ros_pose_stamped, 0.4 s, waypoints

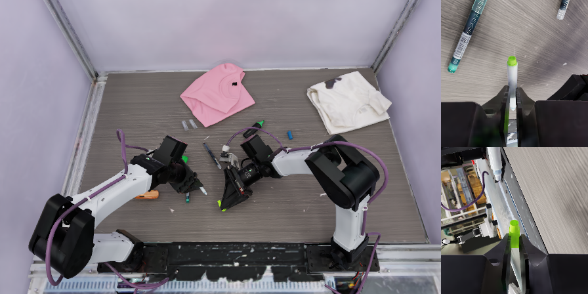R 150 34 67, -40 83 -39, 16 -36 -92, 11. L 215 117 75, 32 -31 -89, 54 -72 44, 8. Camera -159 15 966, 49 3 -87, 0 -100 -3
right_pose: {position: {x: 0.1504, y: 0.0342, z: 0.0672}, orientation: {x: -0.815, y: -0.183, z: 0.126, w: 0.535}}
right_gripper: {position: 0.0109}
left_pose: {position: {x: 0.2148, y: 0.1166, z: 0.0747}, orientation: {x: 0.921, y: 0.316, z: 0.101, w: 0.206}}
left_gripper: {position: 0.0078}

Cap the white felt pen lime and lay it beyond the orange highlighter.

right_pose: {position: {x: 0.1504, y: 0.0413, z: 0.0825}, orientation: {x: -0.794, y: -0.205, z: 0.123, w: 0.558}}
right_gripper: {position: 0.0000}
left_pose: {position: {x: 0.2220, y: 0.1106, z: 0.0865}, orientation: {x: 0.915, y: 0.311, z: 0.118, w: 0.230}}
left_gripper: {position: 0.0000}
